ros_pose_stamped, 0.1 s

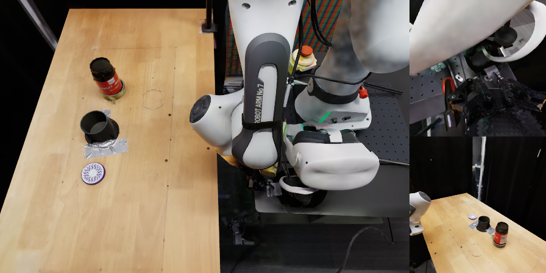R 143 233 2, -61 17 -77, 28 96 -1, 38. Camera 319 475 729, 3 -45 -89, -100 -7 0
pose: {position: {x: 0.1435, y: 0.2326, z: 0.0018}, orientation: {x: -0.133, y: -0.932, z: -0.043, w: 0.335}}
gripper: {position: 0.0380}

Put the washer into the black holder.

pose: {position: {x: 0.1460, y: 0.2349, z: -0.0036}, orientation: {x: -0.124, y: -0.931, z: -0.046, w: 0.341}}
gripper: {position: 0.0381}
